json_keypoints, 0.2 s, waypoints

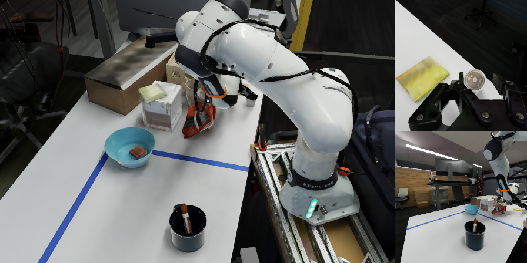R 570 17 63, 31 -71 -64, -91 -42 2, 56. Camera -671 390 987, 74 -9 -66, -12 -99 0
{"arm": {"points": [533.5, 102.1, 139.2, 605.2, 33.2, 61.9, 535.8, 1.5, 63.5]}}

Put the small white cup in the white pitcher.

{"arm": {"points": [536.4, 99.3, 131.3, 610.1, 31.8, 54.6, 540.3, -0.6, 54.6]}}
